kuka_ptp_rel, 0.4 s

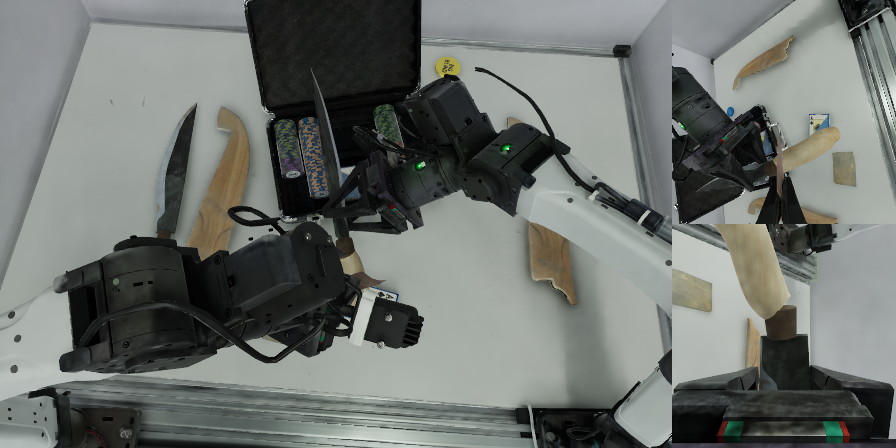R joints 41 106 91 -37 -49 57, 261 -1 238, -19 83 -52, 6 53 84, 41. L joints -74 96 109 -62 -9 41, 146 -7 325, 34 -57 -75, -82 22 -53, 4. Camera -5 7 851, 38 0 -92, 1 -100 0

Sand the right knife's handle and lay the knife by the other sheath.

R: PTP_REL {A1 0.36, A2 3.69, A3 -7.49, A4 27.81, A5 -9.87, A6 10.33}
R: GRIP(27.0)
L: PTP_REL {A1 -1.49, A2 8.69, A3 14.23, A4 -16.86, A5 -2.70, A6 -43.53}
L: GRIP(0.0)
